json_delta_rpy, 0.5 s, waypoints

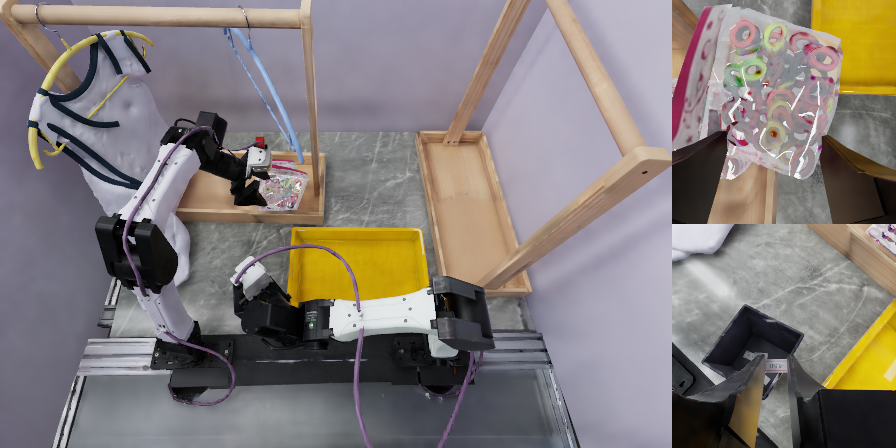R 120 129 165, 69 59 -42, 67 -74 7, 19. L 377 129 198, 2 -79 -62, -100 0 -3, 74. Camera -123 -39 936, 47 -2 -88, -1 -100 1

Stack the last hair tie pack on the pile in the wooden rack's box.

{"right": {"position": {"x": -1.7, "y": 26.0, "z": 12.0}, "rotation": {"roll": 4.9, "pitch": -0.7, "yaw": -1.6}, "grip": 0.10}, "left": {"position": {"x": 76.4, "y": 31.0, "z": -38.0}, "rotation": {"roll": 4.2, "pitch": 3.3, "yaw": 15.6}, "grip": 0.69}}
